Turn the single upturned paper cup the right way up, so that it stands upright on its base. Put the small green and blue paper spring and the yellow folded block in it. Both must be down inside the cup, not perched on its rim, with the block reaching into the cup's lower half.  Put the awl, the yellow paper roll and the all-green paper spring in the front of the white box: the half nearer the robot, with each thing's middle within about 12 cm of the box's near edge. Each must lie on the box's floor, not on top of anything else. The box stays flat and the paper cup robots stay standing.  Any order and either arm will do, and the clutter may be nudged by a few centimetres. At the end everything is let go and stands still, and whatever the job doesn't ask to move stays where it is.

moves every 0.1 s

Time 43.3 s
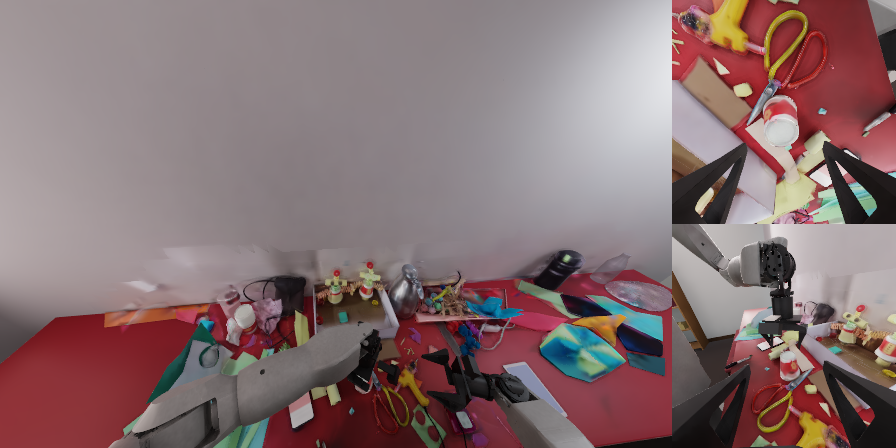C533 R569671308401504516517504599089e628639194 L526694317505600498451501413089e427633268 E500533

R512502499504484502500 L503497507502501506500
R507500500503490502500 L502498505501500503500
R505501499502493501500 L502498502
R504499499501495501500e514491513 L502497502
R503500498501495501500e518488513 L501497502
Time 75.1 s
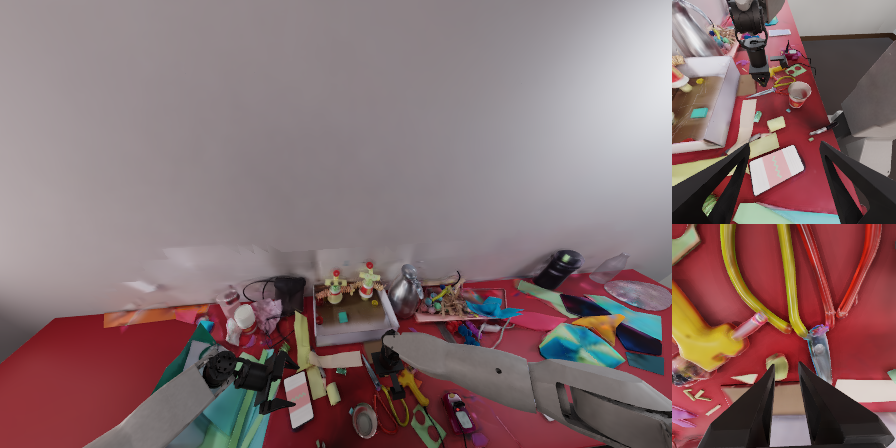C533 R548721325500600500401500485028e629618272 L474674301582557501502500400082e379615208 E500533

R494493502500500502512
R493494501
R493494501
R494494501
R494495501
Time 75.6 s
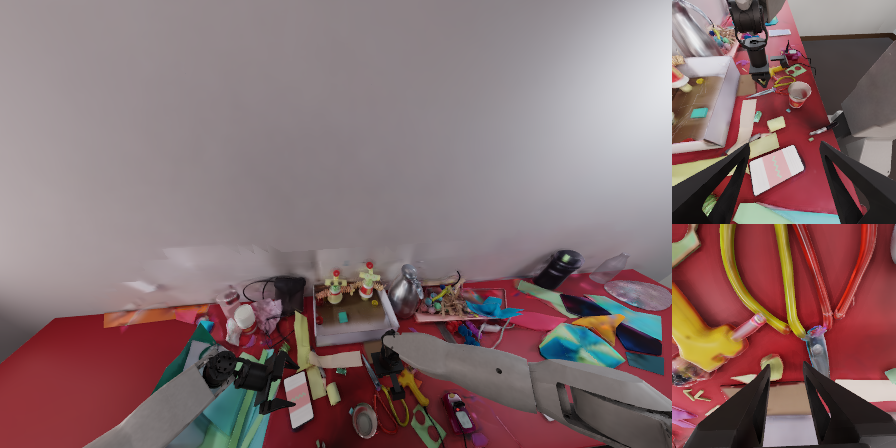C533 R548721325500600499401500485039e629618272 L474674301582557501502500400082e379615208 E500533

R496496501
R498497501
R499497501
R499498501
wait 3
R503498500500501499500
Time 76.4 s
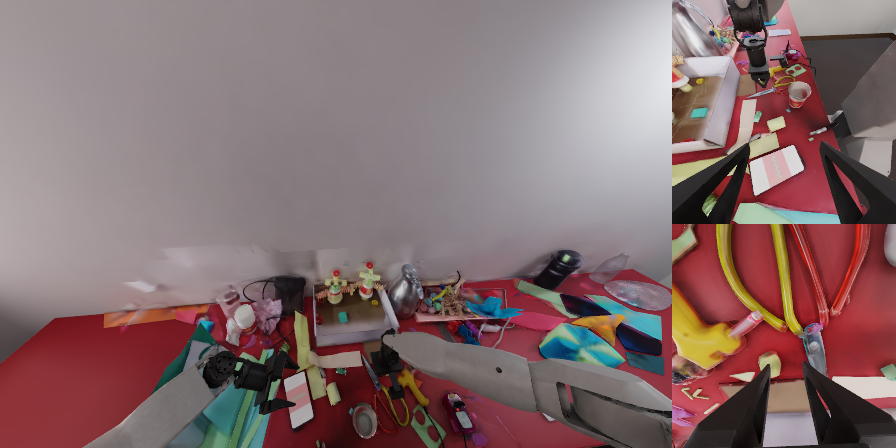C533 R547720325499600500401499485039e629618272 L474674301582557501502500400082e379615208 E500533

R506498501500502499500
R508498501500503499500
R509498501500503498500
R509499500
R508499501500502500500
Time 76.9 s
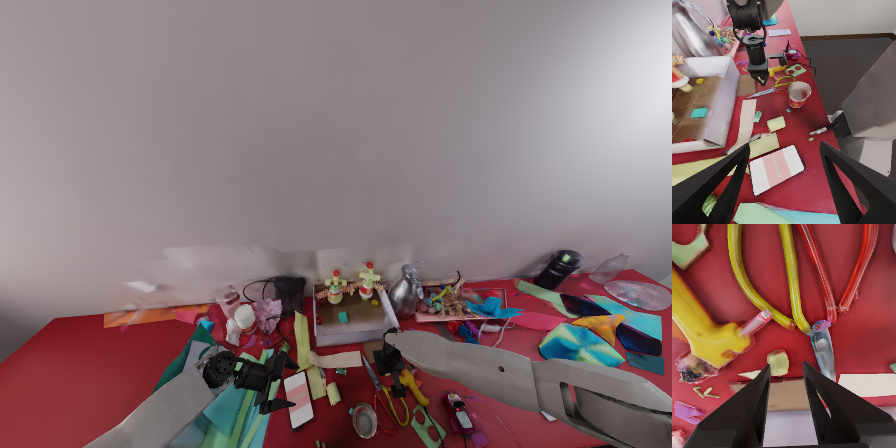C533 R550719326501600499401501489039e630617271 L474674301582557501502500400082e379615208 E500533

R508500501500503500500
R507501500
R503501499
R501504498
R501507498
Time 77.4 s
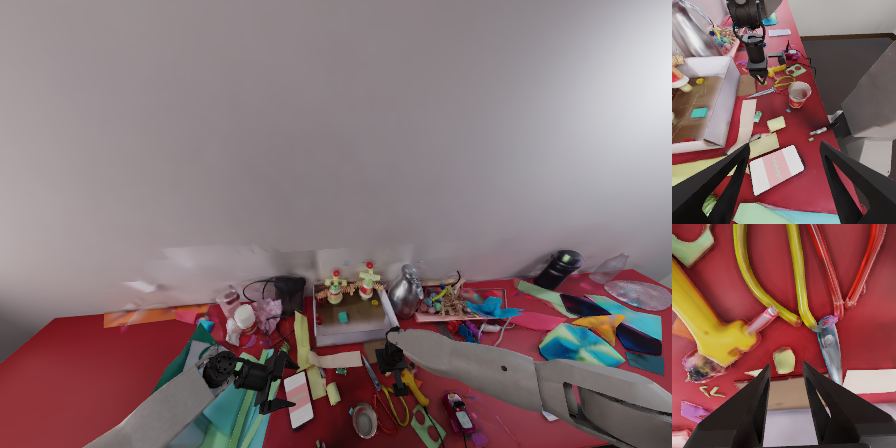C533 R552720327500600500400500492039e631617271 L474674301582557501502500400082e379615208 E500533

R501508498
R501508498
R499508498
R500507498
R500505498
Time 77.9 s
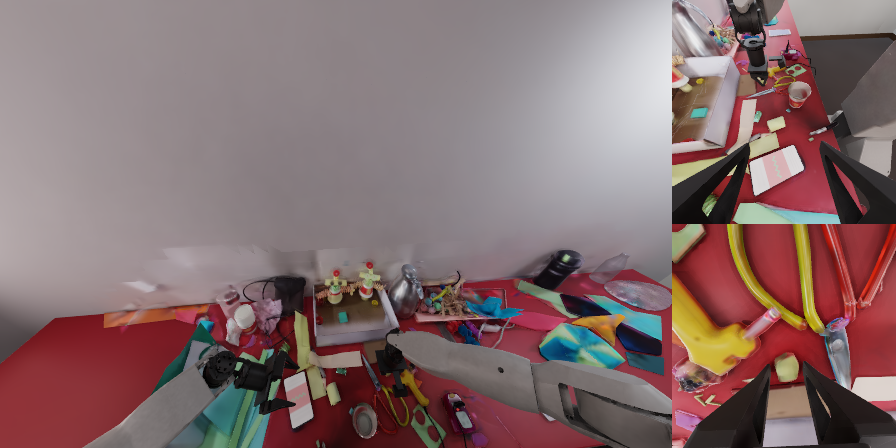C533 R552723327500600500400500492039e630618271 L474674301582557501502500400082e379615208 E500533

R500504498
R500503498
R500503498
R500500500
hold
R500500499
hold
R500499498500500500495
R499499497500500500495
R500500497500500500494
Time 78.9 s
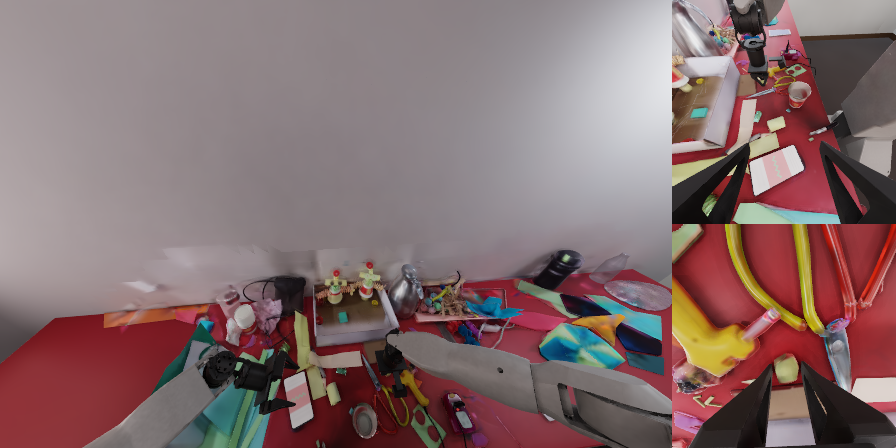C533 R552723327500600500400500492035e630618271 L474674301582557501502500400082e379615208 E500533

R500501497
R500502497
R500502497
R500503498
R501503497
R501504497
R501504497
R501505497
R501505497
R500500500
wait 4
R501500500
R501500500500500500495
R501500500500500500495
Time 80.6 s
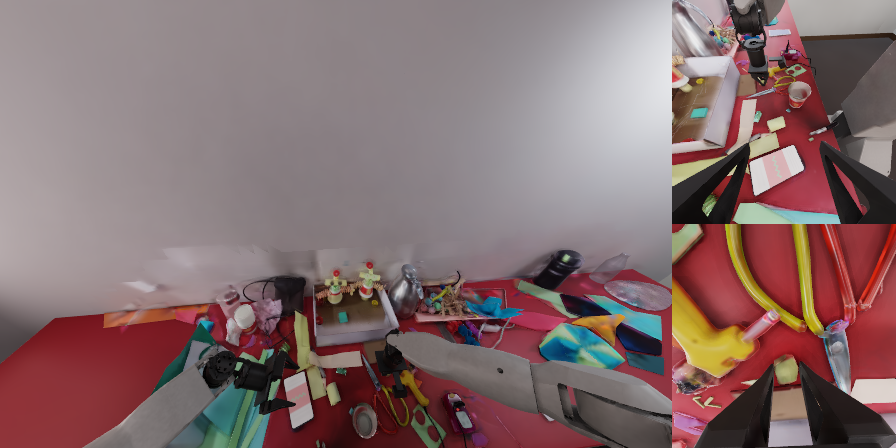C533 R552723327501600499400501492030e630618271 L474674301582557501502500400082e379615208 E500533

R501500500500500500494
R499500500500500500494
R499500500500500501495
R499500500500500501494
R499500499500500501507
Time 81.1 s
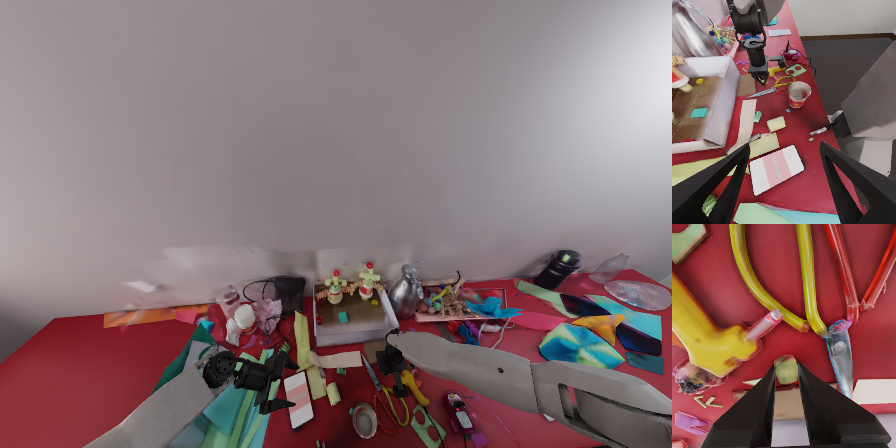C533 R553723327501600499400501491026e630618271 L474674301582557501502500400082e379615208 E500533

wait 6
R499499500
R498497500
R499495499
R499493499
R499492499
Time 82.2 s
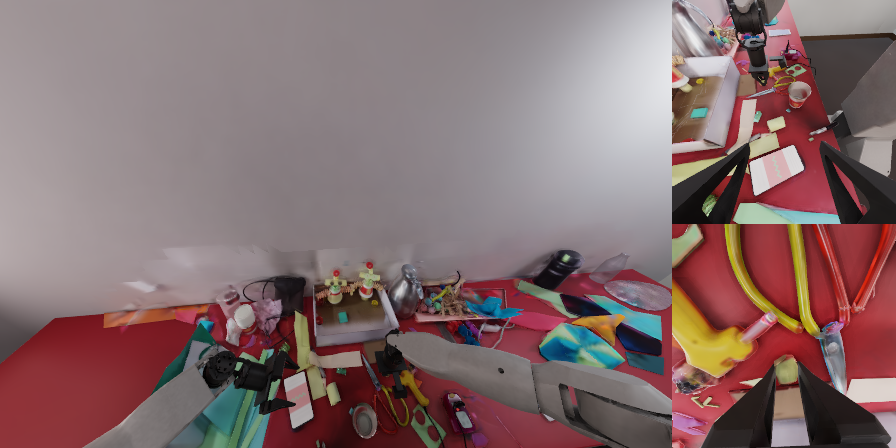C533 R551723326500600499400500491026e630618271 L474674301582557501502500400082e379615208 E500533

R501492500
R503494501
R502496501
R501498500
R501498500
R501498500
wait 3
R500488499
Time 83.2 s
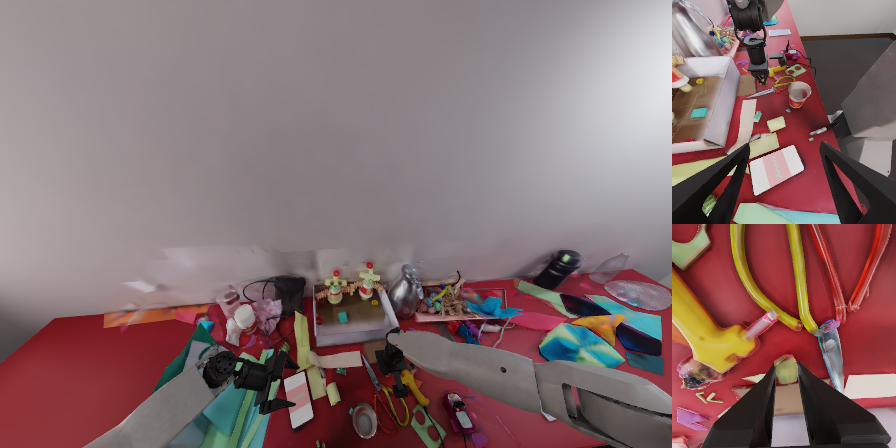C533 R552720326500600499400500491026e632617271 L474674301582557501502500400082e379615208 E500533

R499478498
R496463498501501500500
R496453497
R489454487501509501500
R484460480501516500500
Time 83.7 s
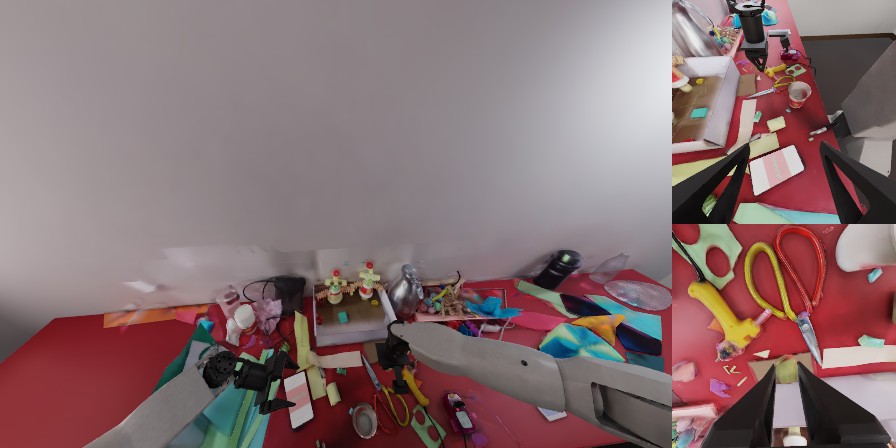C533 R549701324501600501400501502026e637613270 L474674301582557501502500400082e379615208 E500533

R479476470500520500500
R476489463499522501500
R472496459498522501500
R471496459498522501500
R468496459499522501500e486524483
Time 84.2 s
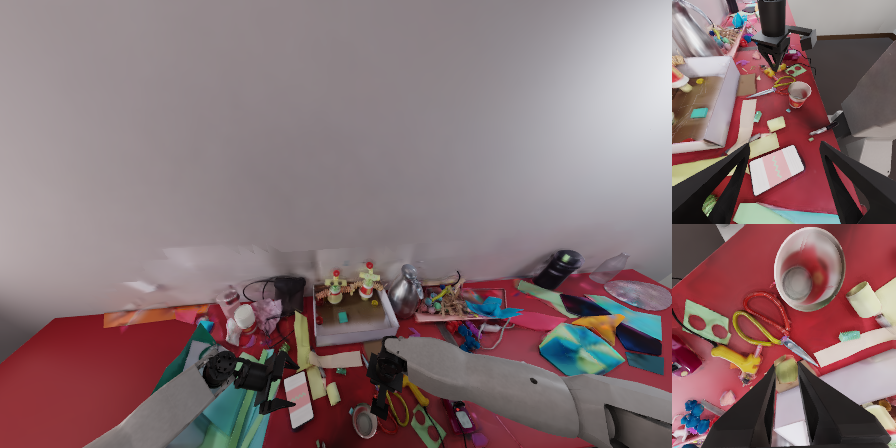C533 R538695307501600501409501542026e635618265 L474674301582557501502500400082e379615208 E500533

R467497458499522501500e483525483
R470500459499519501500
R474500464499515501500
R482499477500510500500
R488499485500506500500
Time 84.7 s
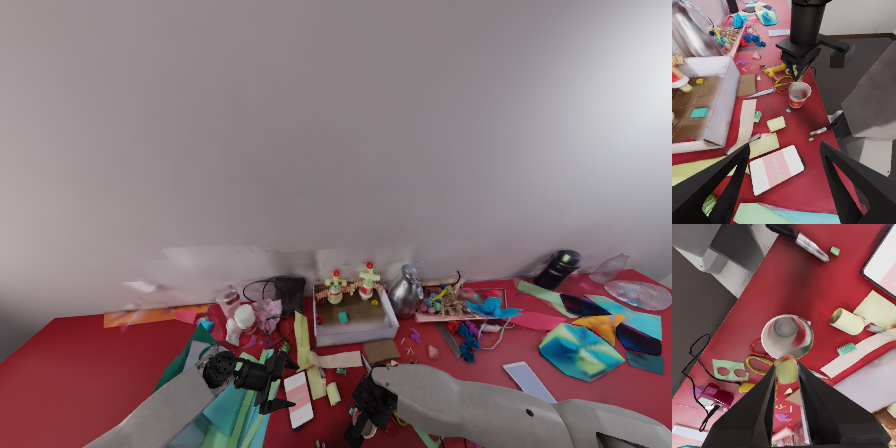C533 R527694292501600499425501566026e629627259 L474674301582557501502500400082e379615208 E500533

R491499490500505500500
R492499490500504500500e497499504
R494500493e498497505
R497499498
R498497505
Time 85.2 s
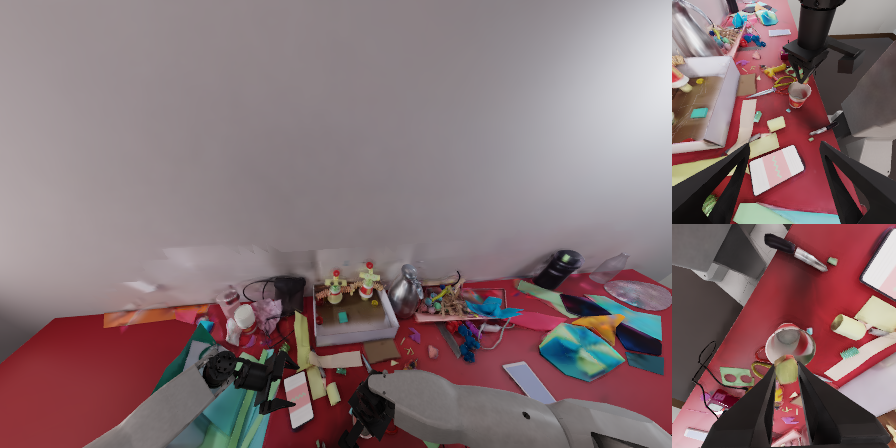C533 R525695288502600498428502570026e628628260 L474674301582557501502500400082e379615208 E500533

R499498503
hold
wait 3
R498510500
R496521501500500501500
R498532500
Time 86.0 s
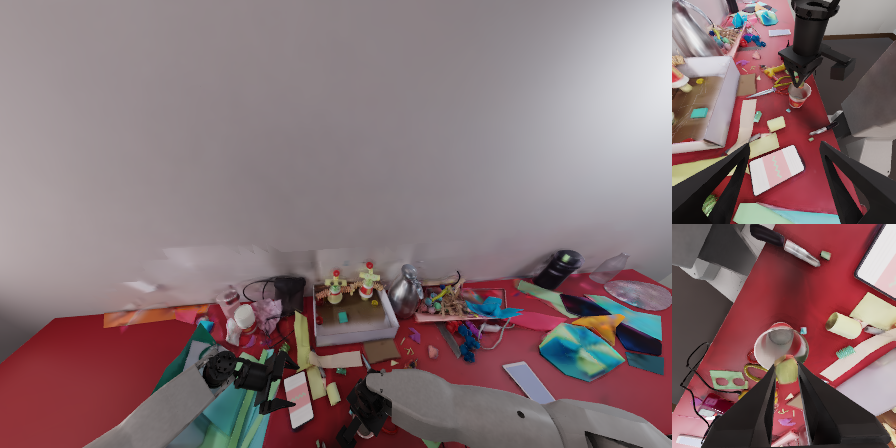C533 R524699291500600501429499570026e626629260 L474674301582557501502500400082e379615208 E500533

R500537495
R501529494
R500519496
R499512498
R499510499
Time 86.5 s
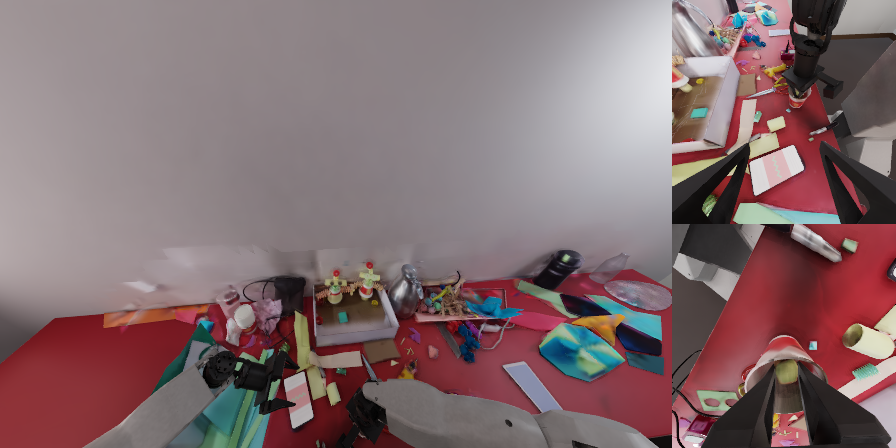C533 R524711289500600500429500570026e624632257 L474674301582557501502500400082e379615208 E500533

R500506499499500500514
R501502499499500500508
hold
hold
hold
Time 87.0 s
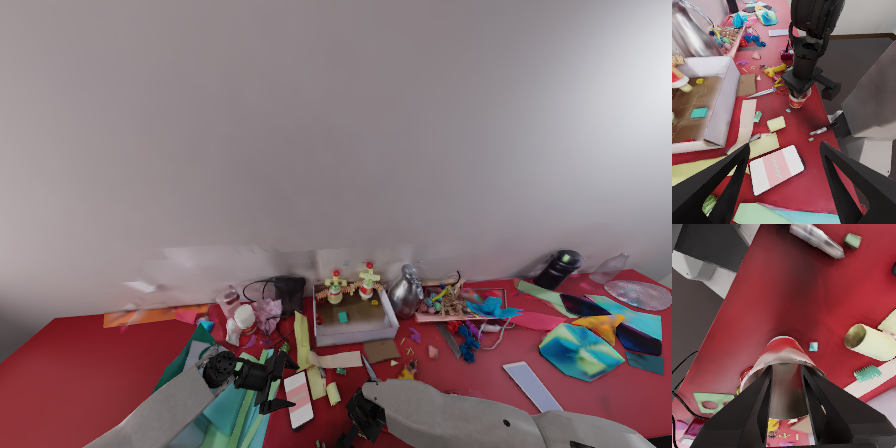C533 R524712290500600500429500570034e624633256 L474674301582557501502500400082e379615208 E500533

hold
R500488499 L506505504501502504500
R500476500 L512512509501503508500
R505456501499500502500 L521515517502503512495
R506467505 L521511520503502511495
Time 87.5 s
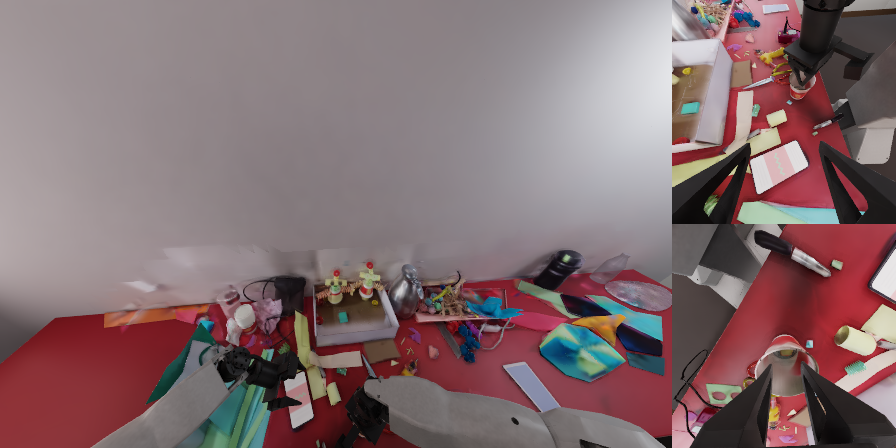C533 R523702288498600498428500569034e626631257 L478680303574568499498501400079e383620213 E500533

R512462507500501501500 L523511522503503512492
R510476502 L518511518502503510493
R526476503495503506500 L521514521502504512492
R527489506496503505500 L520512520502503511492
R542488509495504505500e537477482 L525515523503504514493
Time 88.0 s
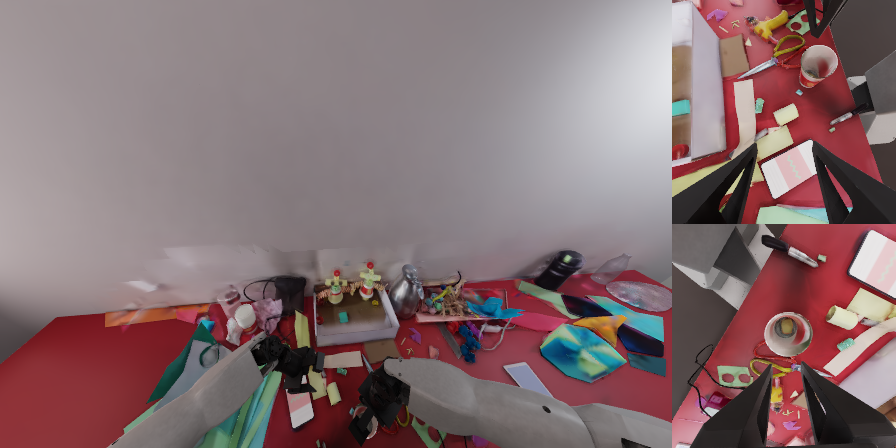C533 R531691292491599494431498572034e636624256 L487690310557582496491501400063e392628226 E500533

R534491503494503505500 L522511521503503512500
R538488503493503506500 L525514524503504513492
R532489504495503505500 L520510519502503510495
R539486506494504506500 L523514523502503513500
R532490504495503505500 L519508518502502510500
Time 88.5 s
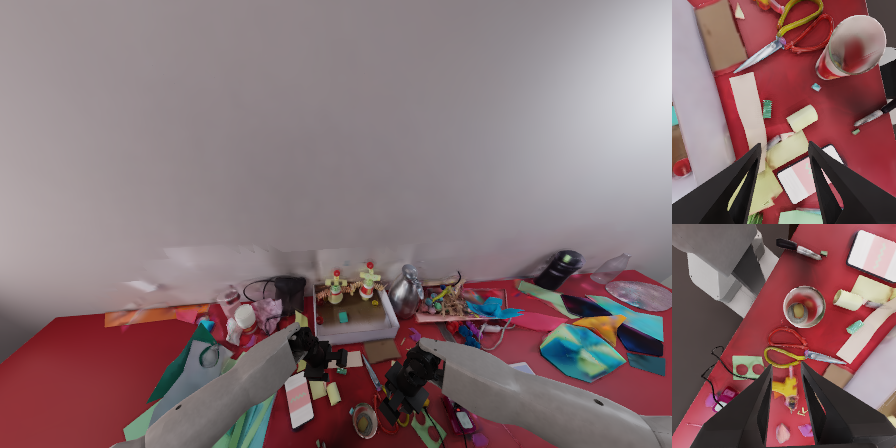C533 R547685295478596484435498576034e650614248 L497699318536593495485501401055e404634241 E500533

R541488505493504507500 L519511519502503511492
R530491503495502505500 L514503514502502506495
R541488507494504506500 L513509515502502508500
R543486507493504507500 L513507513502502507496
R544485509493504507500 L512508511501502507500
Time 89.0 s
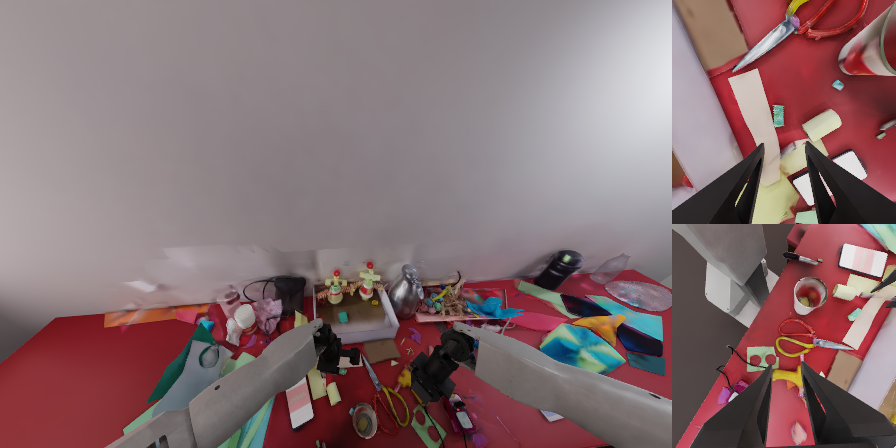C533 R563679298464590474439499579034e660603242 L503705324522597496481500402046e413636251 E500533

R535492505495503503500 L511502509501501505500
R522494503497502502500 L508501509501501504500
R511496499497501503500 L504501505
R511496500497501502500e503497494 L502499503
R508497501 L499499501
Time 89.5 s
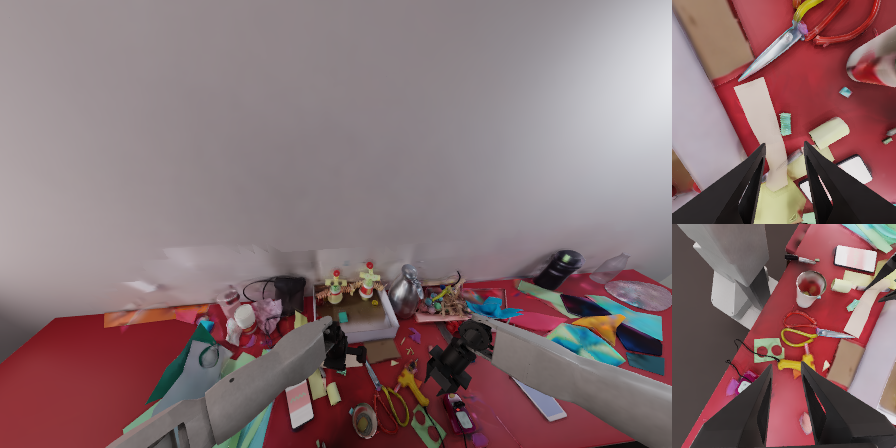C533 R572676301459586471442499581034e664597239 L507705326519598497480500402044e418636255 E500533

R504500498 Le502501497
R501501496 Le502501497
R501500497
R500499498 L501500498
hold
hold
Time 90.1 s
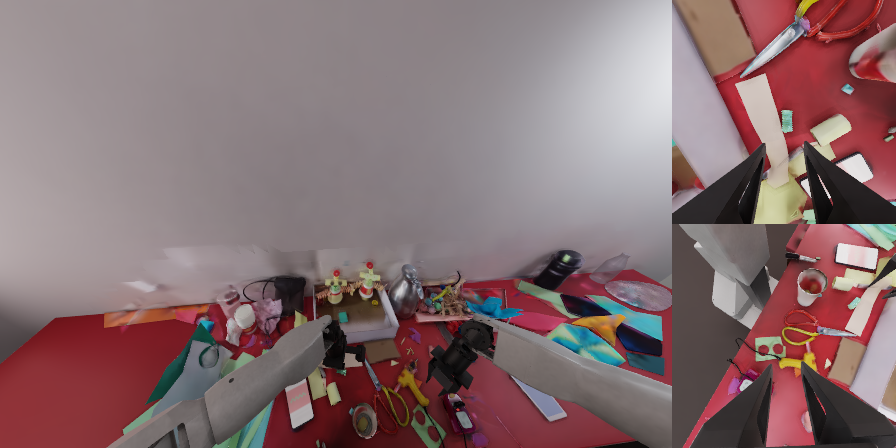C533 R573676300459586471442500581034e664597238 L506705327518598497480501402044e418637255 E500533

hold
hold
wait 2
L501510499500498500500
L502521498500497501500
L504530496500497501500
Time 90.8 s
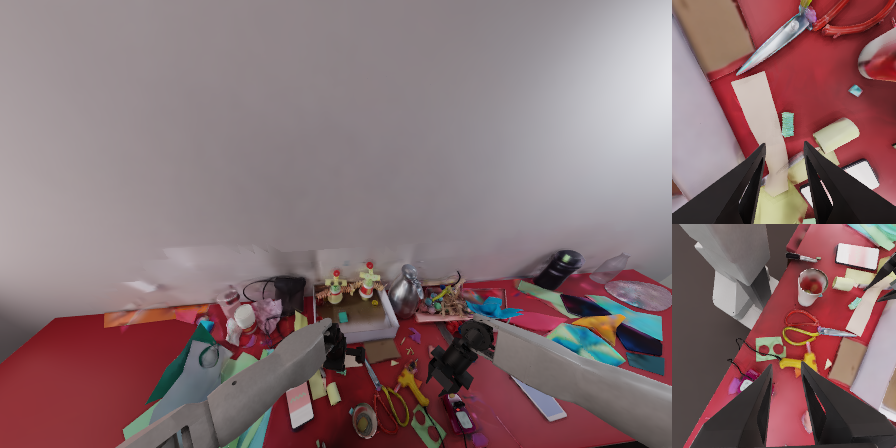C533 R573676300459586471442500581034e664597238 L506711327517598498483501402044e420638254 E500533

L505531495
L504523496
L502515497
L502509500
L502507501
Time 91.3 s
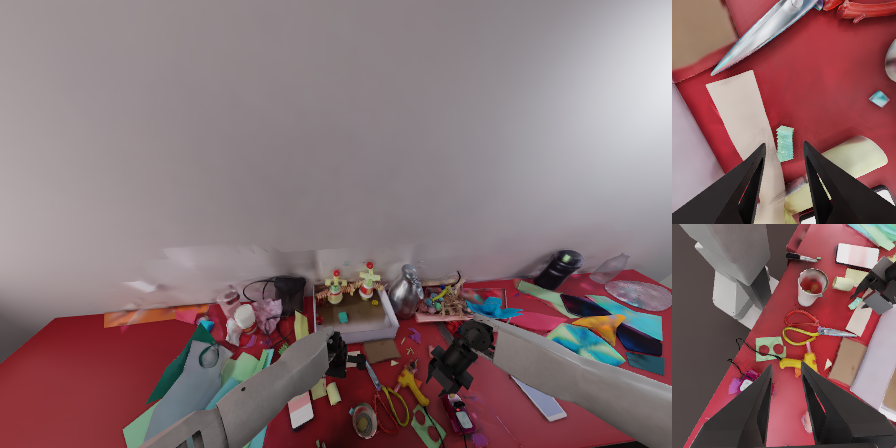C533 R573676300459586471442500581034e664597238 L507720326517598497483500401044e424641252 E500533

L501503501500499500495
L501500500500499500495
L500499500500500500492
L500499500500500500492
L500498501500500500492
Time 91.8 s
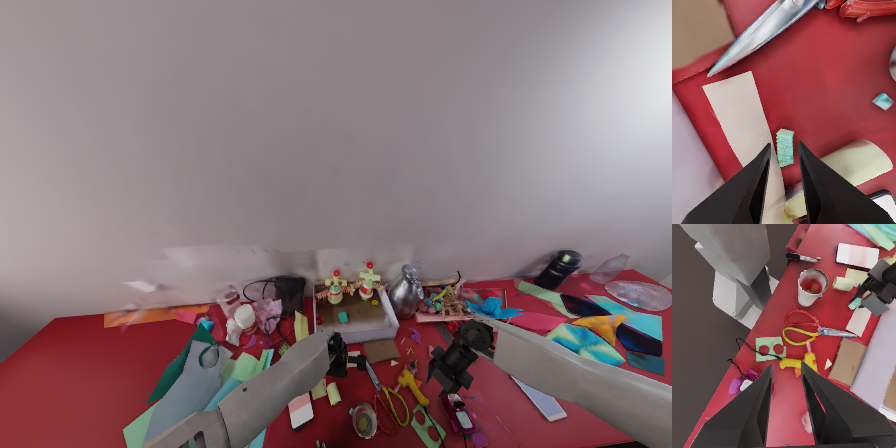C533 R573676300459586471442500581034e664597238 L507721326517598497484500401031e425641252 E500533

L500498501500500500492
L500498501500500500492
L500499501500500500492
L500499500500500500492
L500499500500500500492
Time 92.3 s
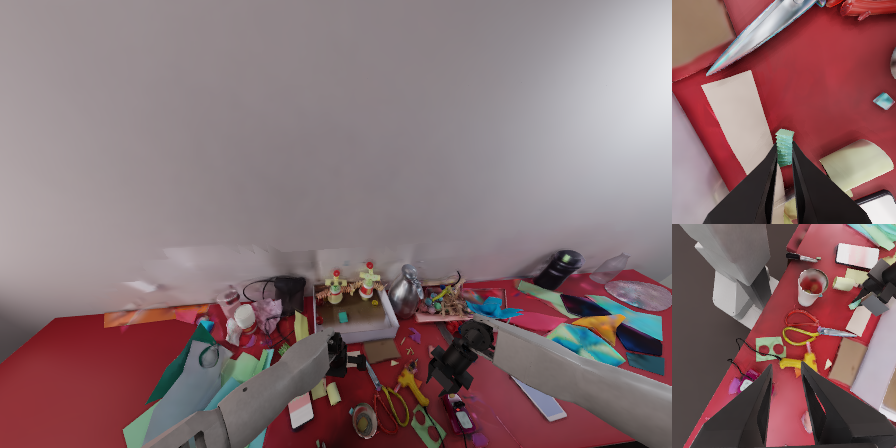C533 R573676300459586471442500581034e664597238 L507722326517598497484500401015e425641252 E500533

L500499500500500500493
L500498500500500500495
L500499500500500500495
L500499500500500500495
L500499500500500500495
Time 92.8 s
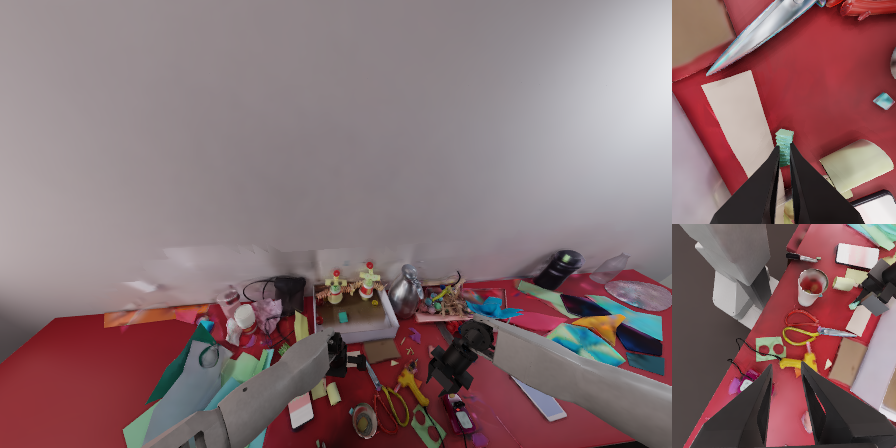C533 R573676300459586471442500581034e664597238 L507722326517598497484500401011e424641252 E500533

L500486500500500500506
L500473500
L501450500
L498435503e481487507
L506438487503509502500e482486507
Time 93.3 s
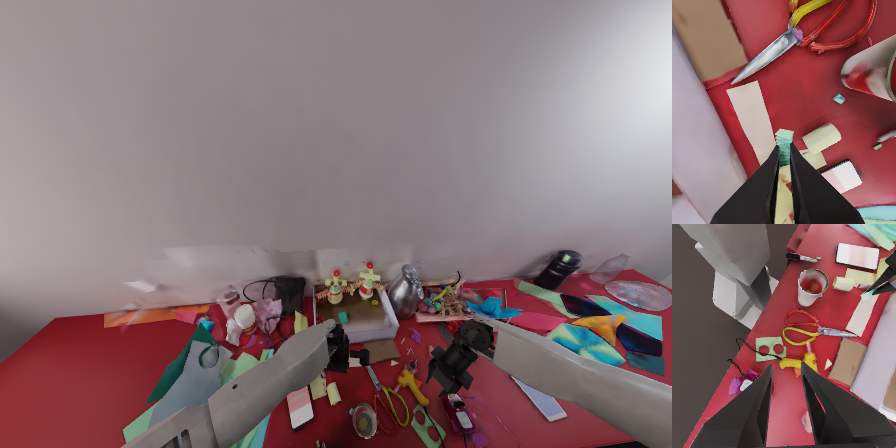C533 R573676300459586471442500581034e664597238 L508706323517598495483498401011e420639253 E500533

L514449470505517504500
L523473447504525506500
L527490440504529507500
L525497447504526506500
L522495458503522505500
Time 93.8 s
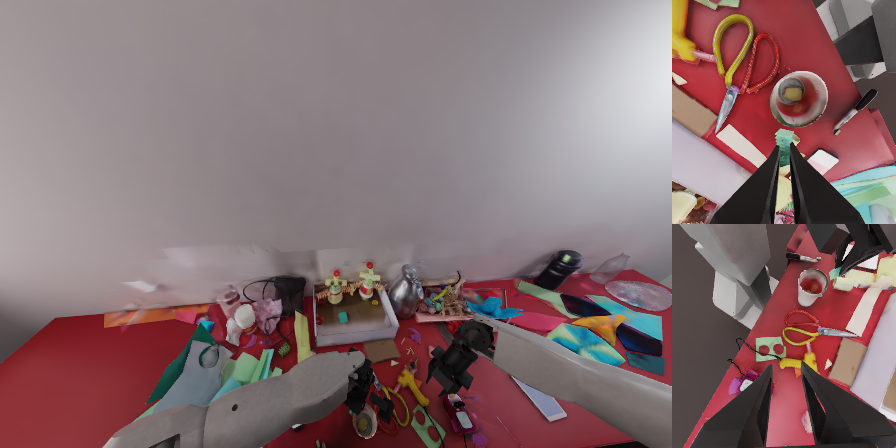C533 R573676300459586471442500581034e664597238 L519695297503600497442500418011e417635257 E500533

L516492475503515503500
L512492486503510501500
L507496492502506501500
L504499492501505501500e501492513
L503499496501503501500e500492512
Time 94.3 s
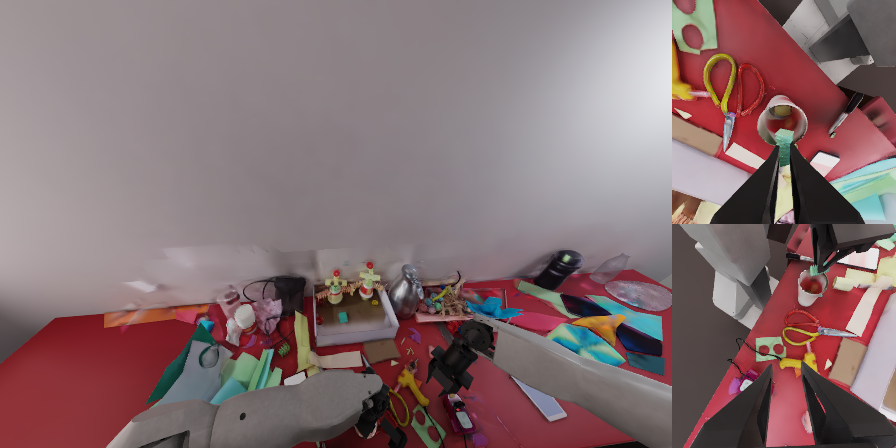C533 R573676300459586471442500581034e664597238 L523695288500600499430499428011e419634260 E500533

L501496503
L500495506
L501497503
L500497502
L500497502
L500497502
L500498502
L500498501
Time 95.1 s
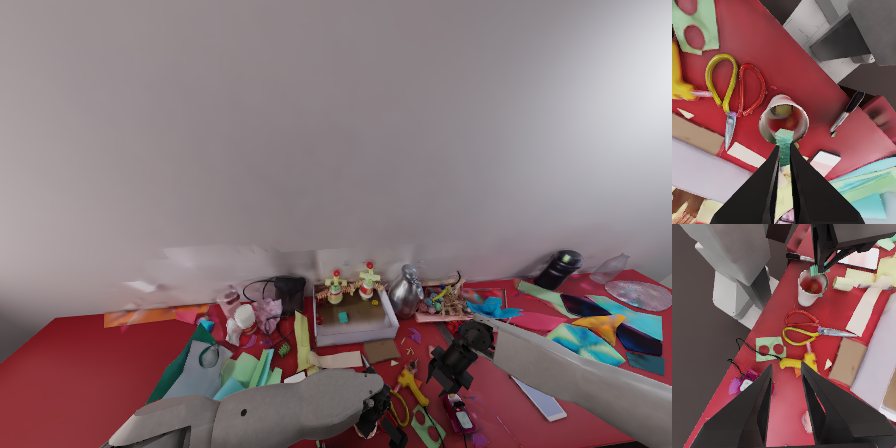C533 R573676300459586471442500581034e664597238 L523694289500600500430500428011e419634262 E500533

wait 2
L501510500
L503521500499500499500
L502532499
L500538494
L499530493
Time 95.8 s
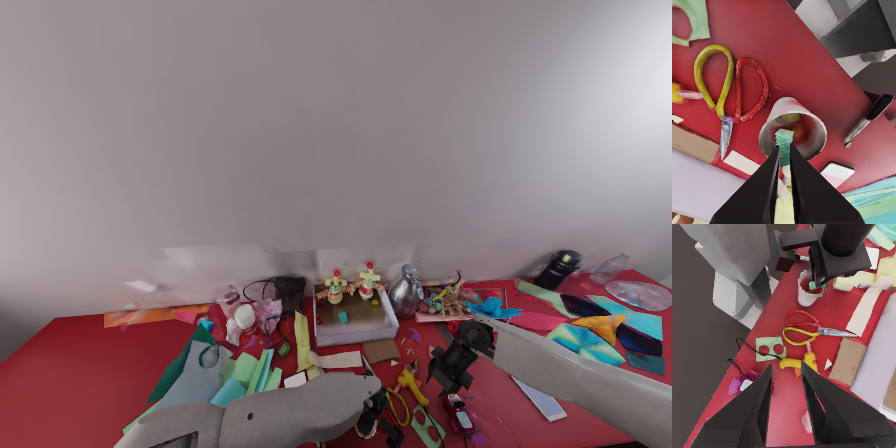C533 R573676300459586471442500581034e664597238 L524705292501600502431502428011e421636259 E500533

L500521492
L501514494
L502512495e503500500
L500508495499501500515
L499503495499501501515
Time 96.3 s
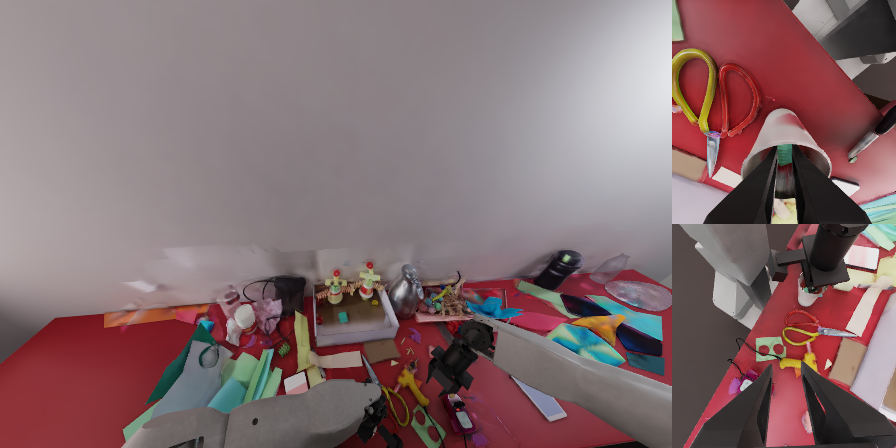C533 R573676300459586471442500581034e664597238 L524712289501600500430501429020e422637258 E500533

L499499499499500501510
hold
hold
hold
hold
L500487499
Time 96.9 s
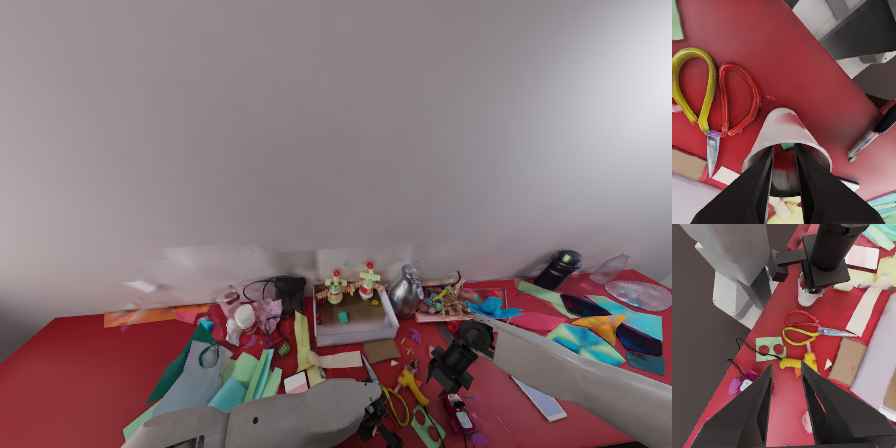C533 R573676300459586471442500581034e664597238 L524712289501600500430501429025e422637258 E500533

L500474499
L498455499499501498500
L494442499499503497500
L469461486491512493510
L449485473484521489510
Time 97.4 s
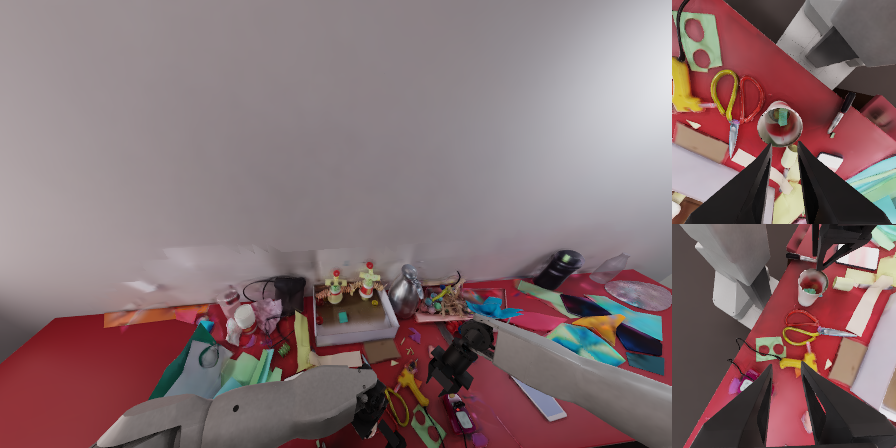C533 R573676300459586471442500581034e664597238 L523692287506600495425501434030e416632262 E500533

L430503461479525488514e431465472
L423507453476526488509e432462468
L445502466483519490505e451470477
L457514475487514492500e468481480
L470528483492509495500
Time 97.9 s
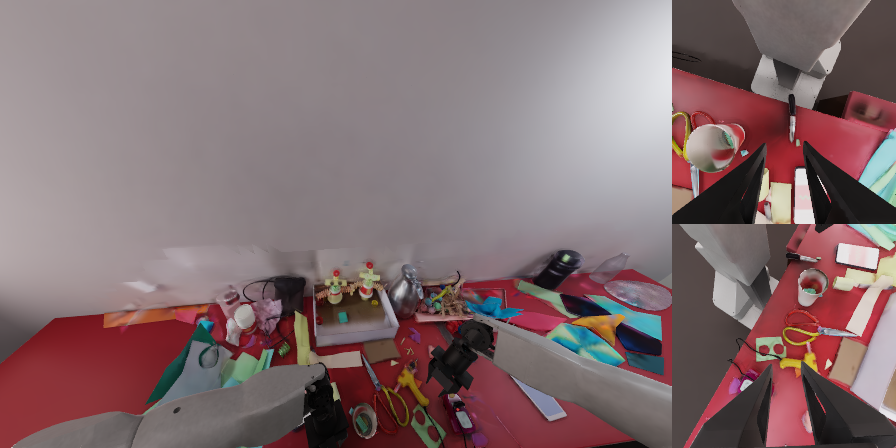C533 R573676300459586470442500581034e664597238 L498696273515592464407501462043e393620251 E500533

L486530490496504499500
L496522493
L501514498
L503511499
L500507499
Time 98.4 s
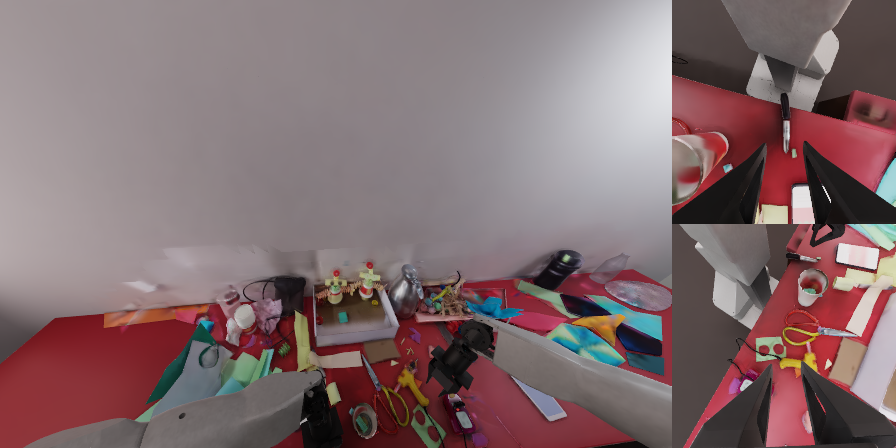C533 R573676300459586470442500581034e664597238 L496706271515591462407500464043e394622249 E500533

L499503497
L500500497
L500500498
L500500498
L500500498
L500500498
L500500498
hold
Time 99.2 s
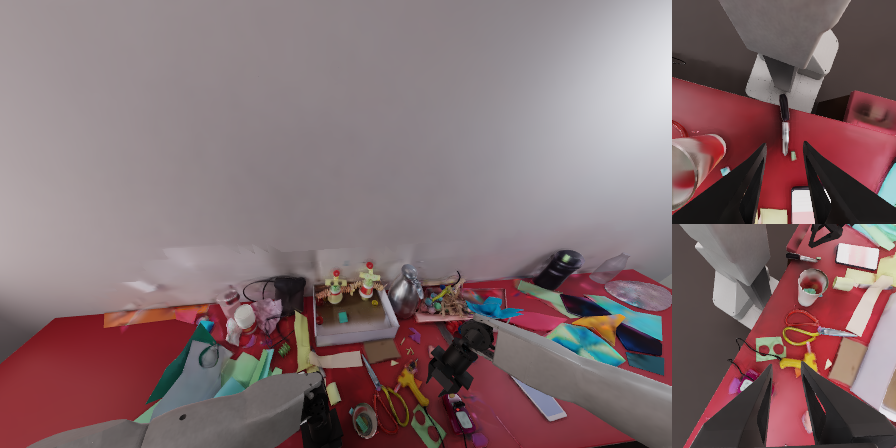C533 R573676300459586470442500581034e664597238 L496706271515591462406500465043e394623249 E500533

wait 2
L501509497
L502520494501499499500
L502528490
L501530488499499500500
L502522492
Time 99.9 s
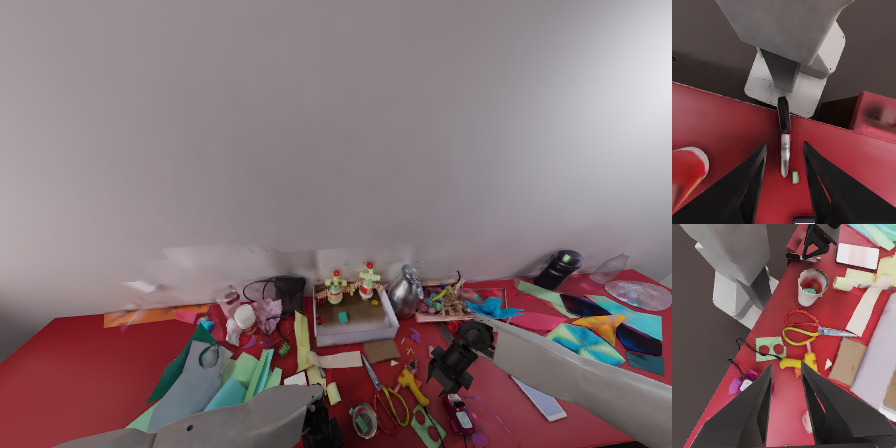C533 R573676300459586470442500581034e664597238 L497718268516591463407501463043e397626247 E500533

L502513496
L501508498
L501507498
L500504498500500501495
L500501499499500501495
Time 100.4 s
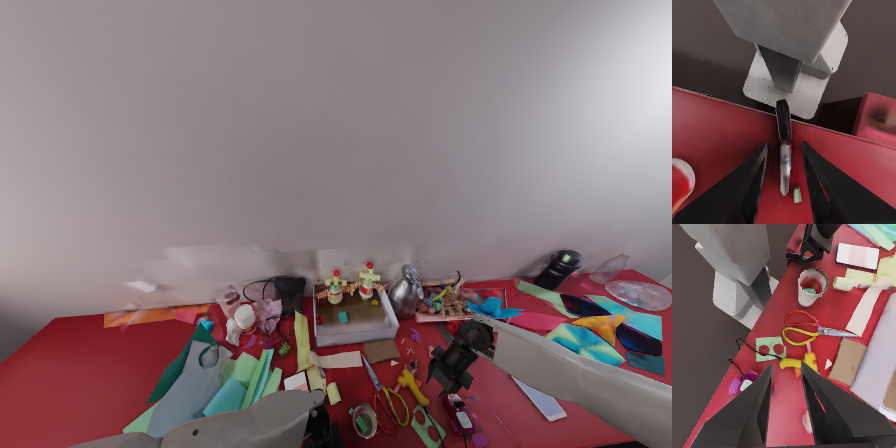C533 R573676300459586470442500581034e664597238 L498722266516591463407501463040e398628246 E500533

L500499500500500500492
L500498501500499500492
L499498501500499500492
L499498501500500500492
L499499500500500500492
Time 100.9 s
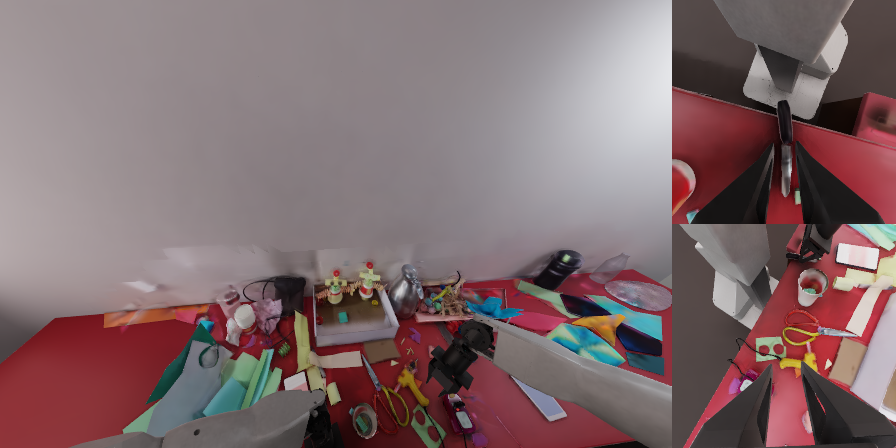C533 R573676300459586470442500581034e664597238 L498722266516591462407501463023e399628246 E500533

L500498501500500500492
L500498500500500500492
L501498500500500500492
L500499500500500500494
L500499501500500500495
